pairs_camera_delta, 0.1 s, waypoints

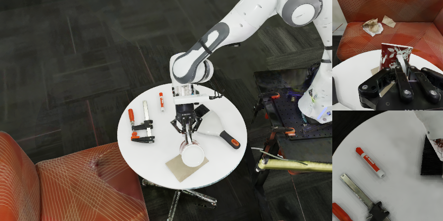R 90 119 1241, 11 99 0, -98 11 -16, 13. Camera 1173, -1 -64 -77

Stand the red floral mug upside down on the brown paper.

position x=-8 y=+12 z=-4 rotation rx=-2.9 ry=-0.4 rz=+0.7 grip=-13
